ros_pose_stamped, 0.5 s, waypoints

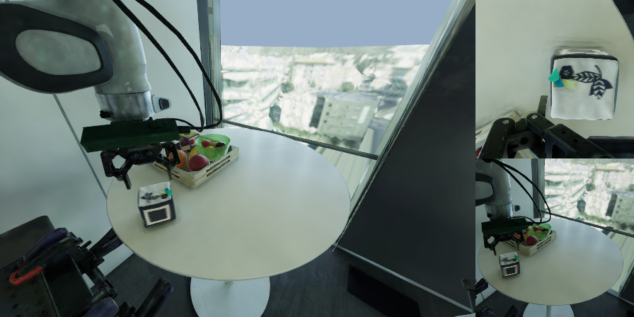R 386 -8 114, 0 0 -100, -87 50 0, 88. Camera 240 -365 377, 72 48 -50, 57 -82 3
pose: {position: {x: 0.3857, y: -0.0083, z: 0.1141}, orientation: {x: -0.501, y: 0.866, z: 0.002, w: 0.000}}
gripper: {position: 0.0884}

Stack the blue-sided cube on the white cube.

pose: {position: {x: 0.3859, y: -0.0084, z: 0.0594}, orientation: {x: -0.504, y: 0.864, z: 0.002, w: 0.001}}
gripper: {position: 0.0880}
